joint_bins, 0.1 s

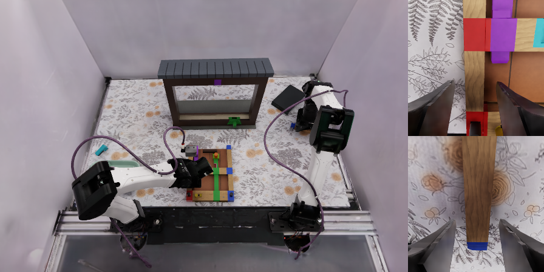R joints -12 131 106 -67 14 98, 426 -405 24, -8 -23 -97, -94 34 0, 47. L joints -63 81 44 -39 -26 -59, 157 104 39, 49 1 -87, -1 -100 -2, 47. Camera -179 23 949, 51 2 -86, 0 -100 -2

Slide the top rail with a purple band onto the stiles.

128 128 128 128 128 128 130 128 128 128 128 128 128 129
